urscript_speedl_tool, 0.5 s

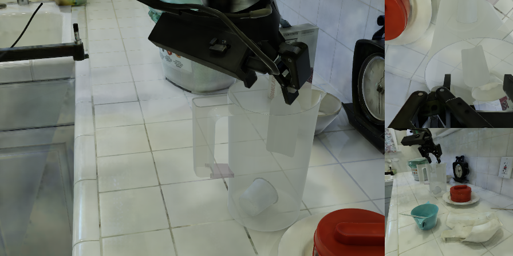R 108 278 602, 34 88 33, -70 0 72, 68. Camera 491, 0 49 87, 100 0 0

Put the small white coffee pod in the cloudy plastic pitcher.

speedl(in_tool([-0.003, 0.001, -0.054, 0.00, 0.00, 0.00]), a=5)
rq_move(60)
